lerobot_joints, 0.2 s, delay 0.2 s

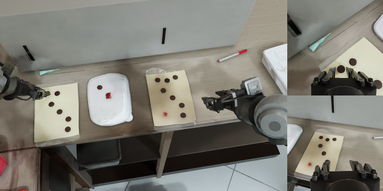R joints 53 8 -89 126 119 -36 39, 497 -255 154, 62 17 -77, 26 -97 0, 53. L joints -43 -58 125 -53 -100 17 36, 681 327 17, 36 -30 -88, -64 -77 1, 30. Camera 118 27 916, 48 -8 -88, -16 -99 0
{"right_j1.pos": 53.1, "right_j2.pos": 8.5, "right_j3.pos": -88.9, "right_j4.pos": 126.0, "right_j5.pos": 118.9, "right_j6.pos": -36.0, "right_j7.pos": 39.0, "right_grip.pos": 60, "left_j1.pos": -43.0, "left_j2.pos": -57.6, "left_j3.pos": 124.6, "left_j4.pos": -52.5, "left_j5.pos": -99.9, "left_j6.pos": 17.5, "left_j7.pos": 35.8, "left_grip.pos": 34}

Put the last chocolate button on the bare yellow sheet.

{"right_j1.pos": 53.1, "right_j2.pos": 8.5, "right_j3.pos": -88.9, "right_j4.pos": 126.0, "right_j5.pos": 118.9, "right_j6.pos": -36.0, "right_j7.pos": 39.0, "right_grip.pos": 60, "left_j1.pos": -44.3, "left_j2.pos": -57.5, "left_j3.pos": 124.7, "left_j4.pos": -53.4, "left_j5.pos": -99.4, "left_j6.pos": 18.1, "left_j7.pos": 36.0, "left_grip.pos": 35}
